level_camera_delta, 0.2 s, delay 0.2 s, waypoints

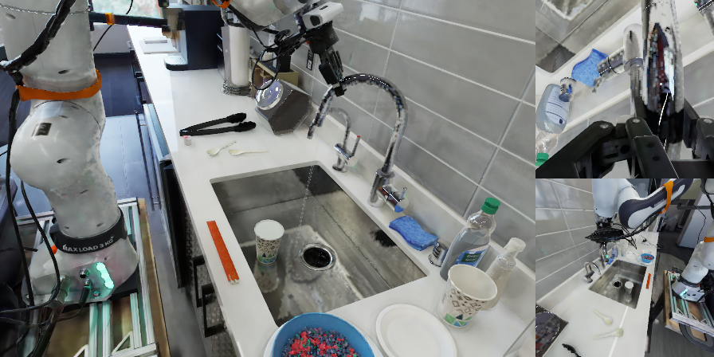R 209 301 881, 47 87 -17, 35 -1 94, 29. Camera 631, 3 56 83, 100 -6 0

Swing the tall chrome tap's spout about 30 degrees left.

R501500502500501500471
